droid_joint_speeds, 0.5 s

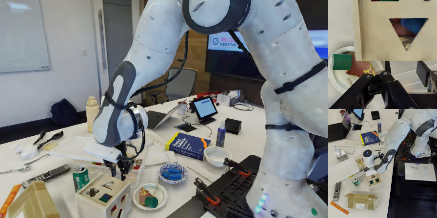R joints 51 36 -19 -125 28 157 76, 474 260 135, -1 1 -100, 93 38 0, 44. Camera -100 555 651, 69 -64 -34, -67 -74 3

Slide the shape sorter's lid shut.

[0.00, -0.01, -0.01, -0.01, 0.01, -0.01, -0.01, 0.50]
